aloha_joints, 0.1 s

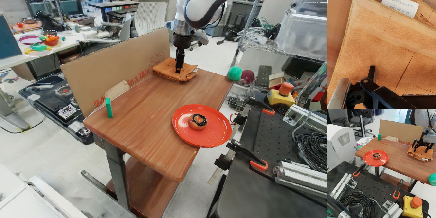R joints -27 56 19 -83 -22 136 -30, 699 -138 19, 0 2 -100, -49 87 1, 87. Camera 374 491 366, 40 -65 -65, -82 -57 7
[-0.477, 0.970, 0.340, -1.456, -0.376, 2.371, -0.517, 1.00]

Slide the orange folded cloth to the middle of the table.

[-0.446, 0.878, 0.321, -1.644, -0.396, 2.463, -0.390, 1.00]
